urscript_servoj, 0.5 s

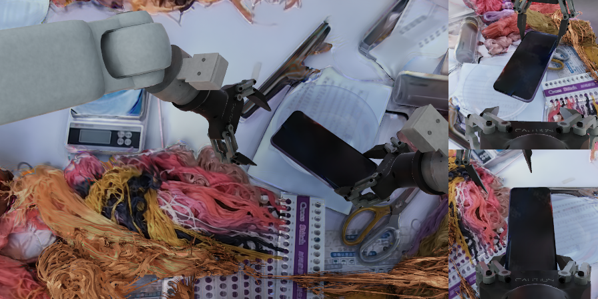R joints 70 43 -124 113 92 -20 -11, 449 -137 152, 25 42 -88, 85 -52 -1, 82. L joints 135 51 -84 -91 -59 6 38, 491 14 155, 2 -63 -78, -98 12 -13, 100. Camera 116 27 942, 40 6 -91, 14 -99 0
servoj([1.2189, 0.7435, -2.1575, 1.9703, 1.6098, -0.3556, -0.1955]) # right
rq_move(47) # right
servoj([2.3514, 0.8873, -1.4691, -1.5952, -1.0352, 0.1067, 0.6640]) # left
rq_move(3) # left

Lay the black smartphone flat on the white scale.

servoj([1.1053, 0.9437, -2.0393, 1.8440, 1.6182, -0.3294, -0.2674]) # right
rq_move(152) # right
servoj([2.3483, 0.8618, -1.4640, -1.3663, -1.0687, -0.0500, 0.9981]) # left
rq_move(0) # left
